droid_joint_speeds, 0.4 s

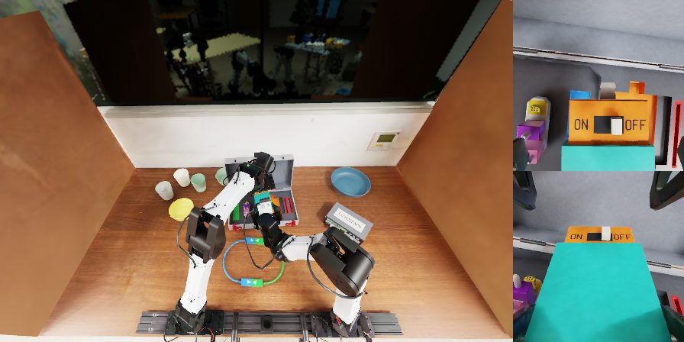R joints 44 105 45 40 36 2, 398 5 130, 95 12 -29, 17 -97 15, 71. L joints -29 123 119 -58 -10 -38, 475 29 169, 46 -5 -89, 18 -97 15, 90. Camera -75 20 878, 68 2 -74, 1 -100 -2

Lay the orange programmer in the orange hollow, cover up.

[0.00, 0.00, 0.00, 0.00, 0.00, 0.00, 0.68, 0.00, 0.11, 0.00, 0.11, -0.02, 0.03, 0.05]
